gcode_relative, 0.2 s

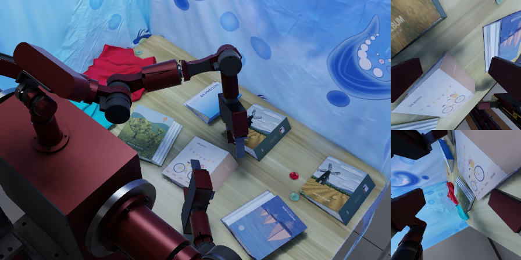R 305 -92 107, 63 70 -33, -41 -7 -91, 91. L 489 -109 80, -25 -37 -89, -52 -72 45, 92. Camera -256 -593 1300, 46 40 -79, 65 -76 0

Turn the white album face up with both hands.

T1 G91 G1 X3.6 Y-0.1 Z-15.7 A0.0 B-0.2 C-1.6 S91.0
T2 G91 G1 X-4.9 Y-1.5 Z-16.5 A0.2 B0.3 C0.3 S92.0
